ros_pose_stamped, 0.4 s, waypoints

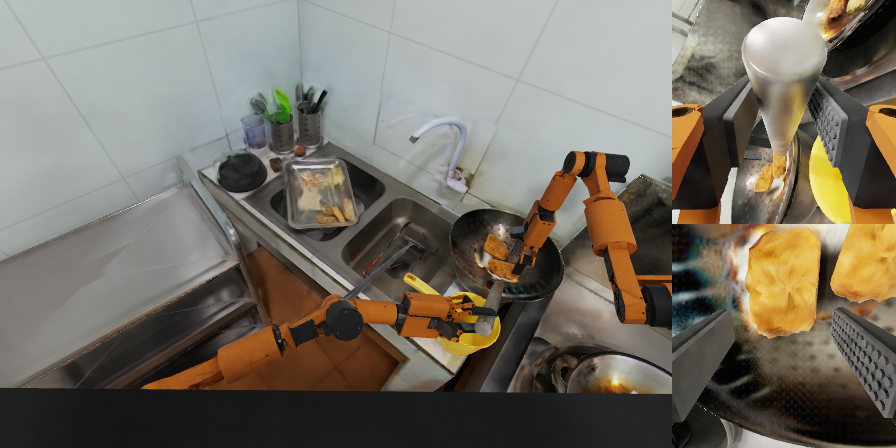R 528 -529 106, -15 -4 -99, 93 -35 -13, 63. L 313 -333 223, 4 -97 -23, -50 18 -85, 31. Base. Camera 59 0 858, 62 -3 -79, 0 -100 4
right_pose: {position: {x: 0.5279, y: -0.5289, z: 0.1057}, orientation: {x: -0.817, y: -0.571, z: 0.074, w: 0.026}}
right_gripper: {position: 0.0633}
left_pose: {position: {x: 0.3129, y: -0.3334, z: 0.2233}, orientation: {x: 0.213, y: -0.754, z: 0.604, w: 0.147}}
left_gripper: {position: 0.0314}
base: {forward: 0.0000, left: 0.0000, turn_left: 0.000}

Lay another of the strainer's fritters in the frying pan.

right_pose: {position: {x: 0.5266, y: -0.5313, z: 0.1013}, orientation: {x: -0.804, y: -0.590, z: 0.064, w: 0.035}}
right_gripper: {position: 0.0682}
left_pose: {position: {x: 0.3141, y: -0.3339, z: 0.2251}, orientation: {x: 0.213, y: -0.752, z: 0.606, w: 0.146}}
left_gripper: {position: 0.0259}
